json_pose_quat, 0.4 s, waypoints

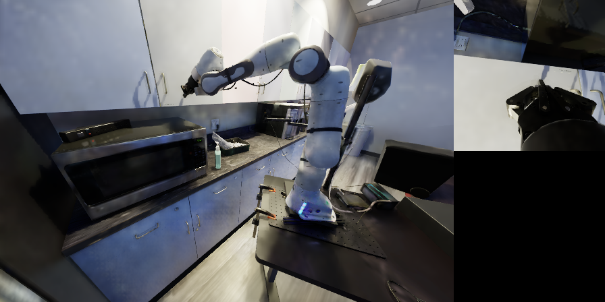R 767 -181 519, 78 -27 -56, 33 94 0, 0. Camera 238 599 544, 26 -87 -42, -96 -30 2
{"arm": {"position": [0.767, -0.181, 0.519], "rotation": [0.462, 0.148, 0.871, -0.078], "gripper": 0.000}}

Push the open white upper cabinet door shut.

{"arm": {"position": [0.773, -0.189, 0.515], "rotation": [0.453, 0.160, 0.872, -0.086]}}
